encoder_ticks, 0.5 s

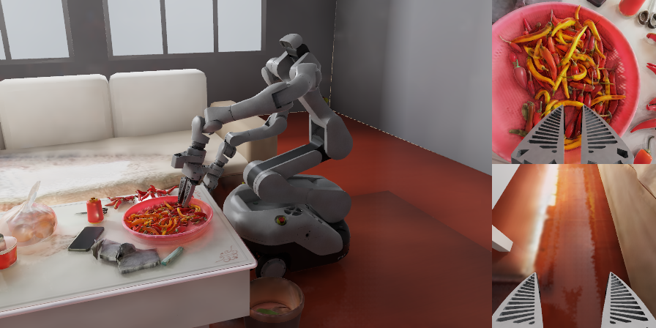R joints -67 0 -1 -102 -1 -54 0, 436 -228 -184, 51 0 -86, 2 -100 2, 119. L joints -35 52 105 -84 -144 29 52, 620 270 65, 31 4 -95, 27 -96 5, 30. Base. Camera 948 1907 836, -33 -88 -34, -94 35 0
1284,2043,2038,890,2038,1437,2050,119,1652,2638,3241,1087,405,2374,2642,30,0,0,2048

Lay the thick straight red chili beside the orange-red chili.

1284,2043,2038,890,2038,1437,2050,119,1578,2633,3378,1176,293,2212,2674,31,0,0,2048
